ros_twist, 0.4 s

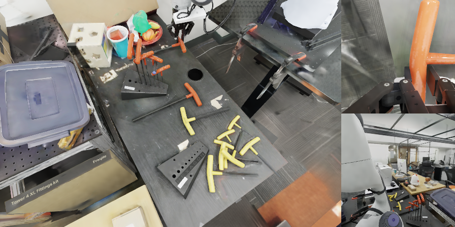R 270 -377 37, 9 12 -99, 91 -41 3, 25. Camera 808 145 706, -30 -33 -89, -74 67 0

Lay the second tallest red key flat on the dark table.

twist: {linear: {x: 0.000, y: 0.000, z: -0.003}, angular: {x: 0.01, y: 0.00, z: 0.00}}
gripper: {position: 0.040}
